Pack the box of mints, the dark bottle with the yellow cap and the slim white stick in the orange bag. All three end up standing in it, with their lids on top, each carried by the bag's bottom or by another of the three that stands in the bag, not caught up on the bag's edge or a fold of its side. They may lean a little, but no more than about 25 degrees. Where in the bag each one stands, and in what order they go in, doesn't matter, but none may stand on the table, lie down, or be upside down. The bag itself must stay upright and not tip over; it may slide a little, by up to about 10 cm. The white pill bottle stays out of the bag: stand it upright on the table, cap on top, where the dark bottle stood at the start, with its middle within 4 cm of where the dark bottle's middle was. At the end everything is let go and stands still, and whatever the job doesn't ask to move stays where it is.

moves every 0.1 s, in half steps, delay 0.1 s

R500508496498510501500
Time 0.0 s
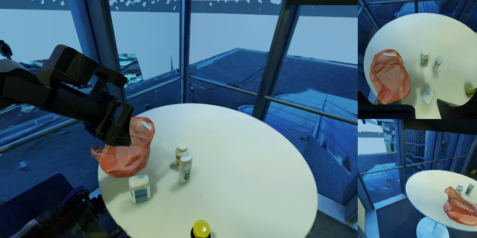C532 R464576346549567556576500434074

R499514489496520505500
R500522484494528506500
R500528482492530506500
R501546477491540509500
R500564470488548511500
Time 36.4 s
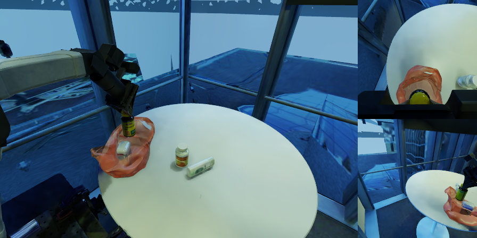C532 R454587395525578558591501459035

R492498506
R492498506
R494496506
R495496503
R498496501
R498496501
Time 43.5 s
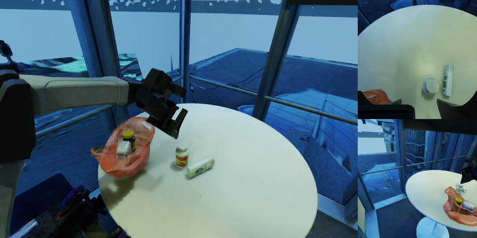C532 R499599382547573550572501431075

R547502482
R523514483498502501500
R509524486497498504500
R501532486496498505500
R500532487496498505500
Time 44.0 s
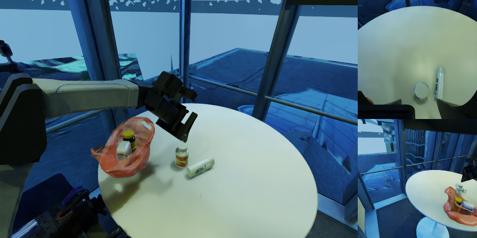C532 R504600380548573548570501429075

R500538487496498505500
R501540488496498505500
R501544488496498505500
R501544488496498505500
R501544488496498505500
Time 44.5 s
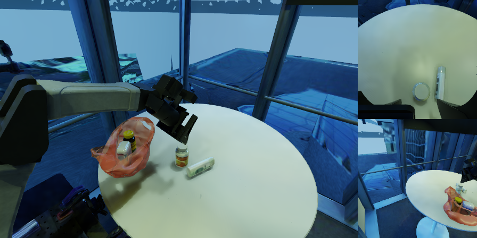C532 R504603380548573548570501429075

R501542488496498505500
R501536488496498505500
R500530487496498505500
R500524487
R500522487
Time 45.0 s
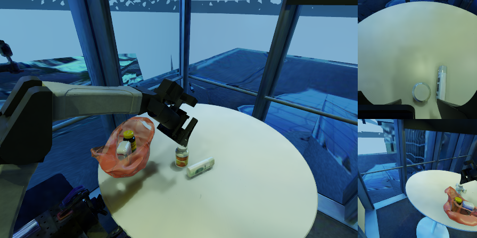C532 R504606380548574548570501429075

R500522487
R500522487
R501518488
R499512494
R499504498
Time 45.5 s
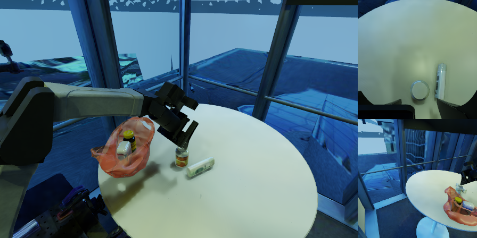C532 R505608378547575547570501429075

hold
hold
hold
R513510511503500496500
R526518523504500495500
R524542519
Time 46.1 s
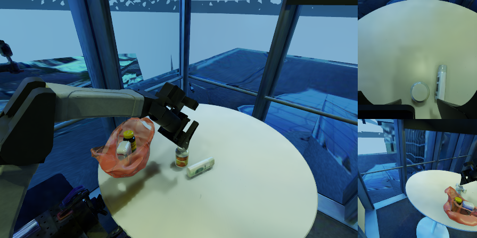C532 R506609380548573549571501429075

R519550515498500501500
R515528510
R510520506
R510514506
R505518502
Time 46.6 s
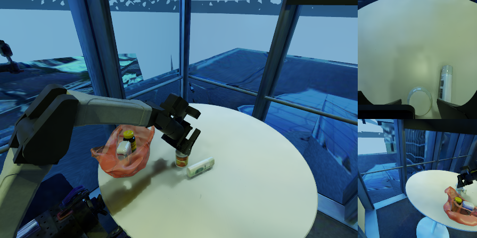C532 R508618382547574548571501430075

R501528497496502502500
R501530497
R502526499
R502520499
R502518499
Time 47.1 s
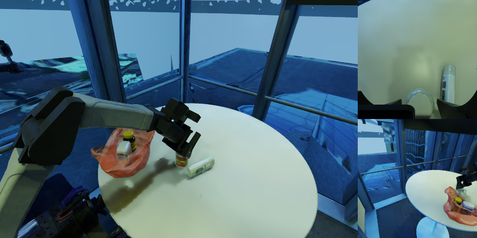C532 R509623382547574548571501430075

R501518497
R501514497
R501508497
R502504499
hold
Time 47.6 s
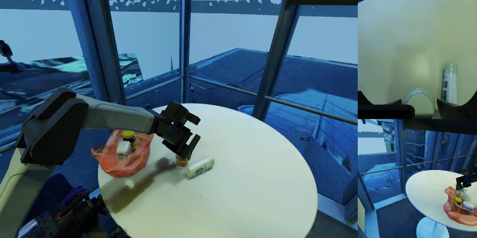C532 R508625382547575548571501430075

hold
hold
R502500499498500501460
R502500499498500501460
R503498501500500500460
R503498501500500500460
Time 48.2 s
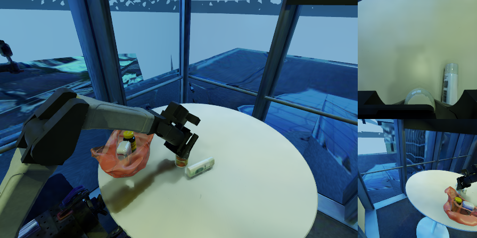C532 R508625382546575548571501430053

R503496501500500500460
R503496501500500500460
R508470507503500496490
R516440512508500494490
R517416516510500490490
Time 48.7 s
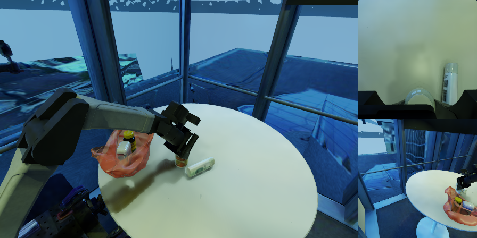C532 R508625382545576547571501430053

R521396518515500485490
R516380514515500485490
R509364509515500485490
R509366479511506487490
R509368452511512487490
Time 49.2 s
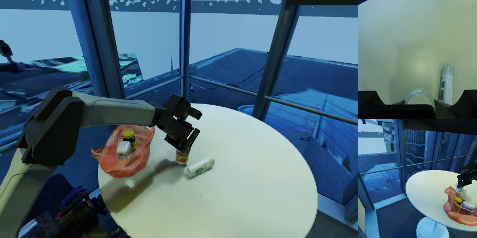C532 R508619382545577546571501430053

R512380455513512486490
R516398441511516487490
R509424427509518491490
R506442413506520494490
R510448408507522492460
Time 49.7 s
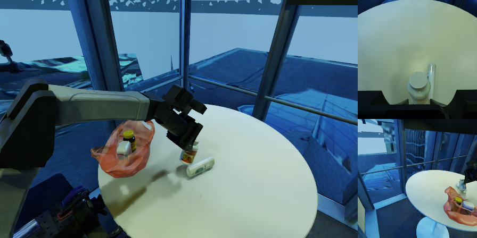C532 R511608369550575543565500424023

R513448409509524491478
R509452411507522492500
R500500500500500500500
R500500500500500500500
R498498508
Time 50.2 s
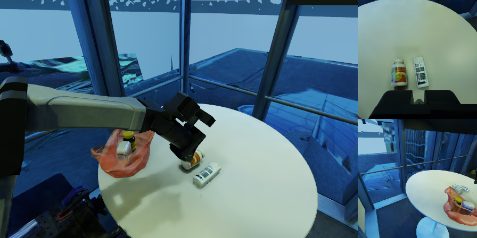C532 R514608357554576537557500418000

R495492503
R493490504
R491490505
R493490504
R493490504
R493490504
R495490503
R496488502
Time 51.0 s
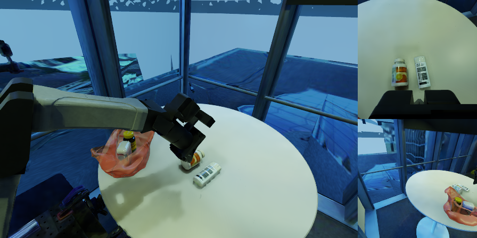C532 R514609356553576537557500418000

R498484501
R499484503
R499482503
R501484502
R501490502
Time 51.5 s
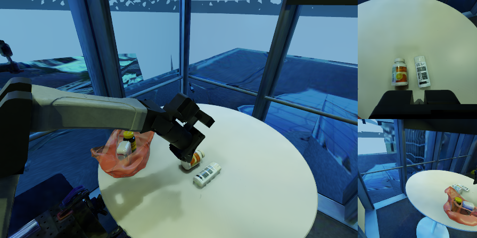C532 R514608356554576537557500418000

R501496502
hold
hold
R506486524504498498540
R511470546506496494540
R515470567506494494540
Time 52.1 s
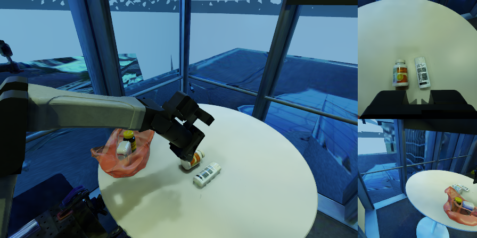C532 R514606357555575538557500418020

R517484575503492496540
R515520578497492504526
R513544579491492509514
R513552579491492509500
R515544571494494506500
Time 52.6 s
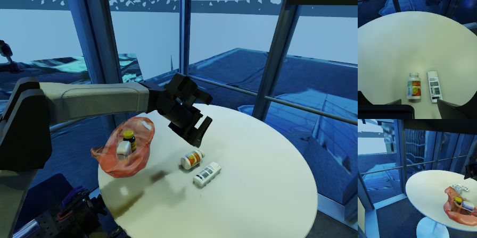C532 R515599375553572545564501423075

R515536549
R510546519494500506500
R507556501492502506500
R503566494489504508500
R503568494490504510500
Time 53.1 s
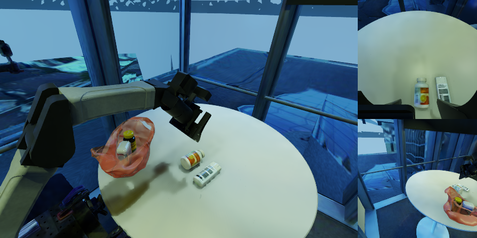C532 R516600381552572547566501425075

R504574495490504510500
R504580495489502508500
R507580496490502507500
R504582495490502507500
R504582495490502510500
R503580494490502510500
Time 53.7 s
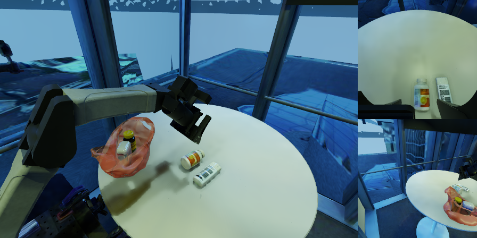C532 R516604382552572546566501425075

R503572494490502510500
R503566494490502507500
R503560494490502507500
R502560492490502507500
R501560493490502507500
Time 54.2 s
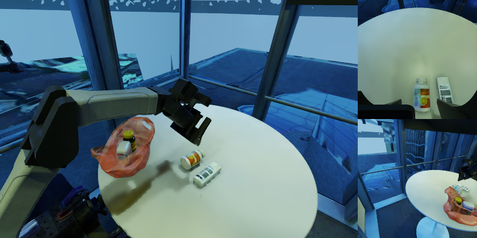C532 R516605382551572546566501425075

R501560493490502507500
R501554493490502507500
R501536493494502506500
R502512495
R501496497
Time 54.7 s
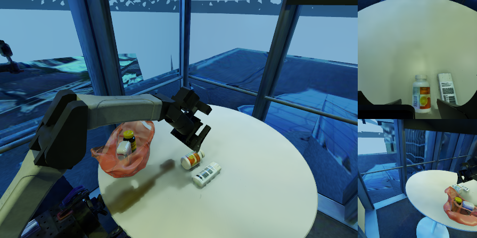C532 R516614381549576543565501424075

R500492500
R500492500
R500492500
R500492500
R500492500
R500492500
R501492502
R501492502
R501492502
R517508507503502496500
R532524513503504496500
R530548509502504499500
R522568504496504502500
R513566495496504505500
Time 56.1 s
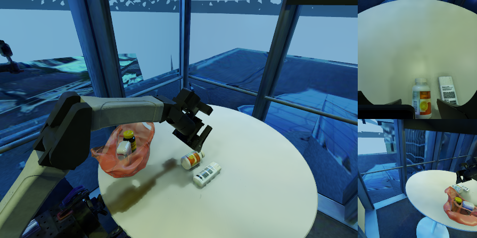C532 R519617383550575543565501424075

R512562493496504505500
R512558493497504504500
R510562490496504505500
R507566487494504506500
R505564488494504506500
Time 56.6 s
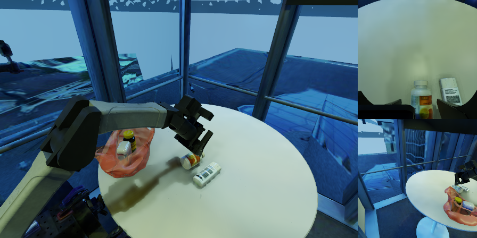C532 R520622384551575543564501423075

R505560488496504505500
R505556488496502505500
R505556488496502505500
R505556488496502505500
R502552487494502506500
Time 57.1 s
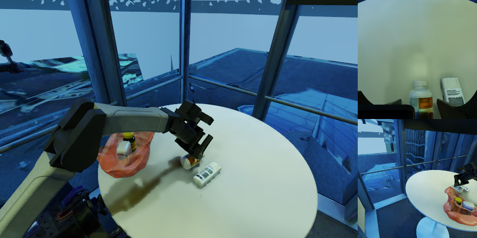C532 R521626384551574543564501423075

R502546487494502506500
R503540489496502505500
R503536489496502505500
R503534489
R503534489
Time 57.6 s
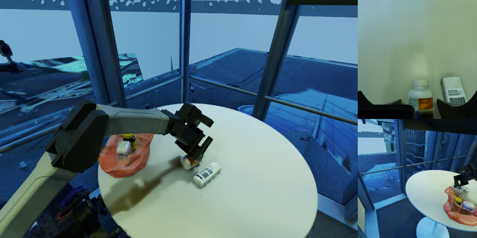C532 R521628384551575542564501423075

R504530491
R503516494
R502504499
R501494502
R501494502
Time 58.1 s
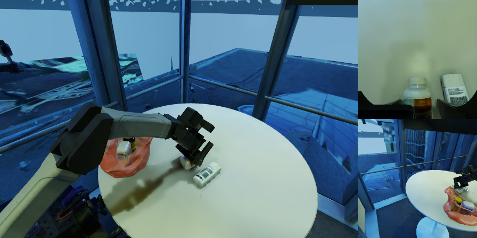C532 R521632382549577540563500422075

R501494502
R501494502
R499494503
R501494502
R501494502
R501496502
R499496503
R499496503502500499460
R501496502502500499460
R498496501500500500460
R497498499500500500460
R497498499500500500460
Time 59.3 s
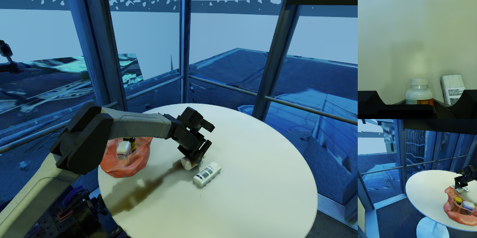C532 R521632383550577541563501422052

R497498499500500500460
R500468500503500496490
R500440500505500493490
R498426496505500493490
R498412496507500492490
R486406478509502491490
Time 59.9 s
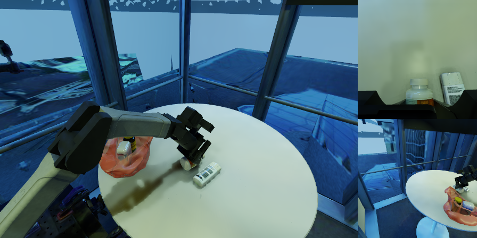C532 R520630381549577540563500422052

R473406458509504491490
R468412444509504491490
R469426437509506491490
R468440431507506492490
R463452431505506493490
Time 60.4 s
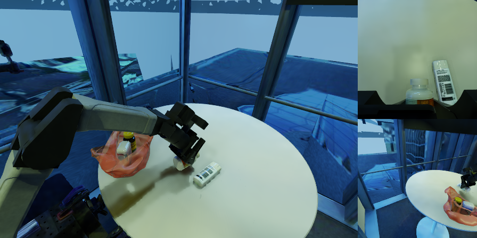C532 R512622371551576540561501421052

R462460432505504493490
R462464432505504493490
R462464432506504494490
R462468434505504493490
R463470436505504493490
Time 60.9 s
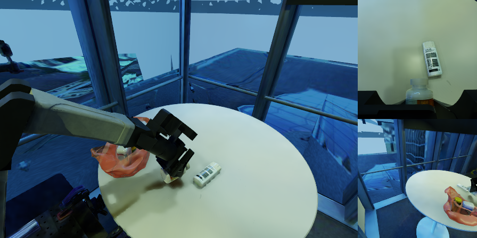C532 R502621356553576538558500419052

R460474438505502493490
R462480437505502493490
R462486434505502493490
R462490437504500495490
R466502445504498495490
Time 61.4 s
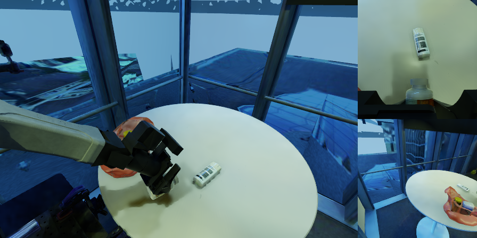C532 R492621341555575536554500416052

R476508459504498495490
R485504476504496495490
R490508490502494499490
R497508499502494499490
R501510502500494500490
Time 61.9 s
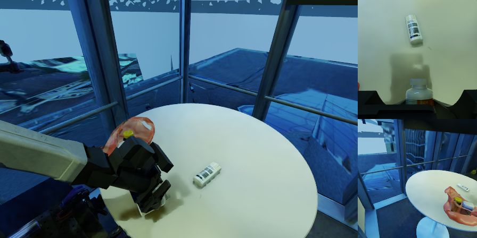C532 R486626332555576534553500415052

R501512502
R498516501
R497522499
R495524498
R496524500
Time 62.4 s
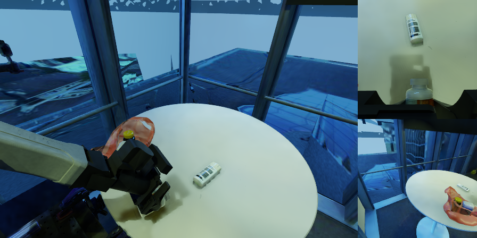C532 R486628332556575535553500415052

R497524499
R497522499
R497516499
R498510501
R502504504
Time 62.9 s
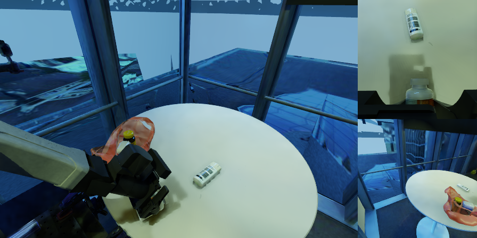C532 R485631332555576535553500415052

R502504504
R502504504
R502504504
R502502504
hold
R504498503
R504498503
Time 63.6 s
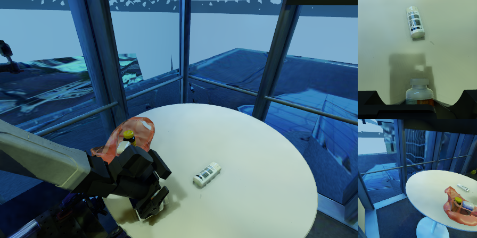C532 R485632332554576535554500416052

R503498501
R503498501
R503496501
R503496501500500500524
R503496501500500500524
R503496501500500500522
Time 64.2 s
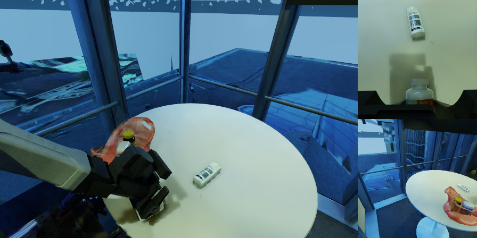C532 R485632332554576536555500416062

R503496501
R504496503
hold
hold
hold
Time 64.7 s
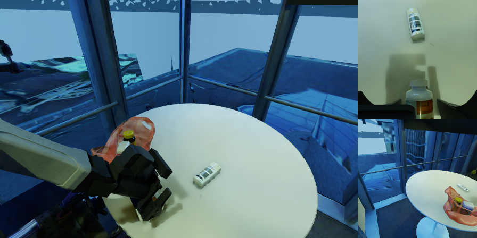C532 R486631332554576536555500416074

R497504499495500507500
R497502499491500514500
R501502502489500517500
R504500503488500520500
R505500504483500527500
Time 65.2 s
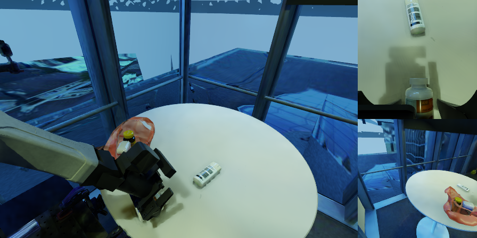C532 R485632331545584530555500416074

R504500503478500532500
R507500505478500532500
R507500505478500532500
R506502503478500535500
R506504503478500535500
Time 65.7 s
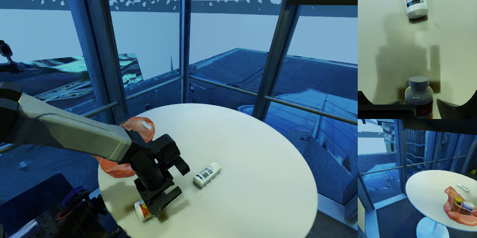C532 R484632331521597514555501416074

R507506505479500534500
R506508503479500534500
R505508504478500535500
R505508504478500535500
R507510505485500519500
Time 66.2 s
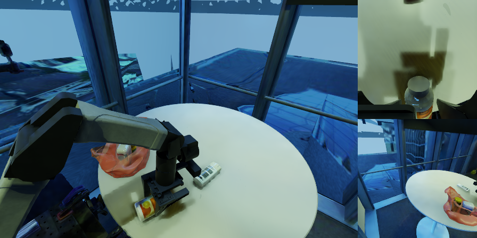C532 R483631331492600496554501416074

R507512505495500507500
R501506502
hold
R497506499
R497506499
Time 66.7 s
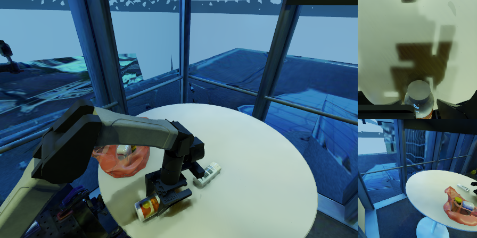C532 R485632331486599492554501416074

R497506499
R497506499
hold
hold
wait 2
R500500500499500498460
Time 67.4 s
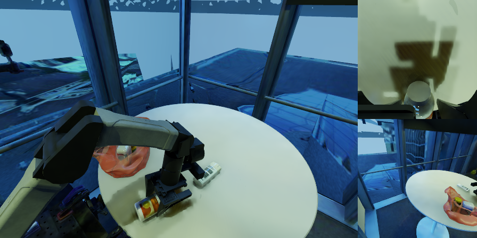C532 R484632331486599492554501416074

R500500500499500498460
R500500500500500500460
R499500498500500500460
R500500500500500500460
R500500500500500500460
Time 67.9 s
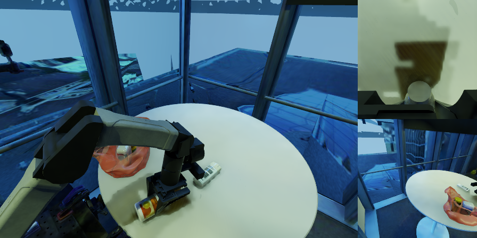C532 R484632331486599492554501416052

R504472495501500497490
R507444492502500495490
R510434488507502487490
R519430490515504476490
R526428486521508464490
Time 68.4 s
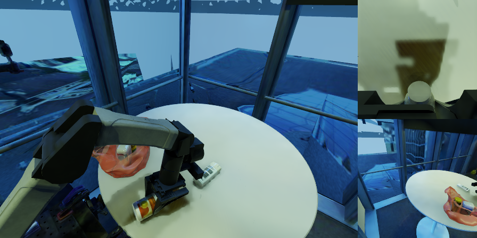C532 R483630330485598491554501416052

R528432480525510457490
R528440476527512456490
R526448472525512457490
R526454472523512458490
R526458472523512458490
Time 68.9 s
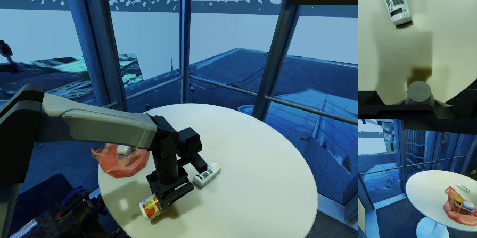C532 R491623327514599508549501413052

R526460472522512456490
R527462470520512457490
R527464470520512457490
R528466472520512457490
R525468471520512457490
